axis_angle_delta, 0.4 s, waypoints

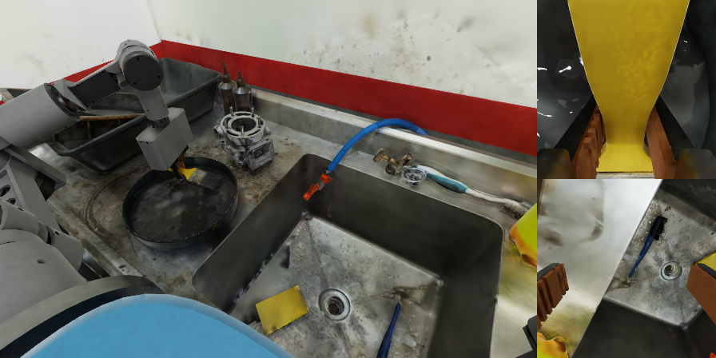R 311 -178 433, 0 0 -100, -44 90 0, 68. L 349 537 340, 0 0 -100, 94 35 0, 19. Base. Head 36 46. Camera 95 36 788, 56 45 -70, 58 -81 -6

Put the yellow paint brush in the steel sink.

right gripper: 6.8
left position: 0.4 -1.6 3.6; rotation: -0.20 0.29 -0.94 1.7; gripper: 0.0
base: 0.0 0.0 0.0
head: -0.1 -0.1
